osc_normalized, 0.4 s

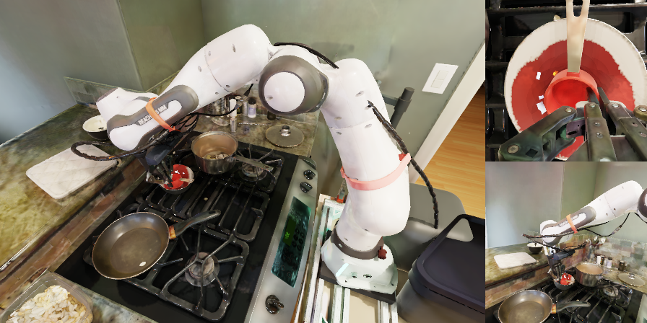R 608 30 91, -31 -8 -95, 1 100 -9, 6. Camera 156 477 699, 28 -70 -66, -93 -37 0

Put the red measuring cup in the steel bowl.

[-0.002, -0.001, 0.001, 0.000, 0.000, 0.000, 0.96]
